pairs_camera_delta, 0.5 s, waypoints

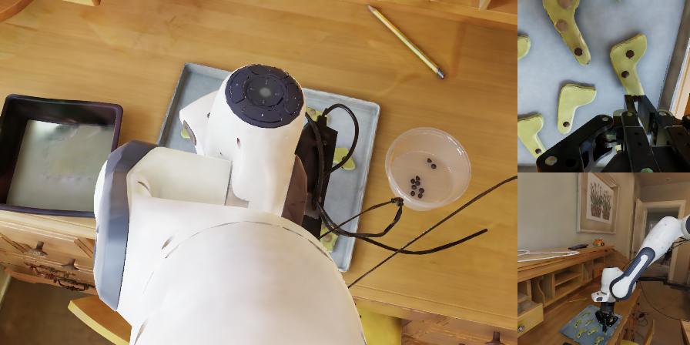R -42 52 849, -14 34 93, -19 91 -36, 6. Camera 843, 0 -36 -93

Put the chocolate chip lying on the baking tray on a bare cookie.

position x=+1 y=+1 z=+9 rotation rx=+0.0 ry=-0.1 rz=-0.1 grip=-4
